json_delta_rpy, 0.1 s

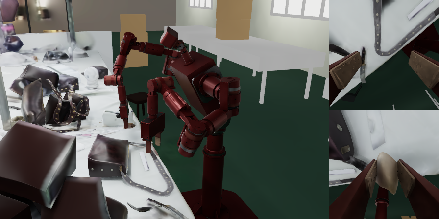R 516 -163 111, -7 8 -99, -24 -97 -6, 28. L 489 355 214, 0 0 -100, -70 -71 0, 74. Base. Head -22 60. Camera 821 1575 853, -28 -90 -34, -95 30 0

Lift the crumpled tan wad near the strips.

{"right": {"position": {"x": 7.5, "y": -1.6, "z": 14.1}, "rotation": {"roll": 0.7, "pitch": 1.8, "yaw": -8.7}, "grip": 0.14}}
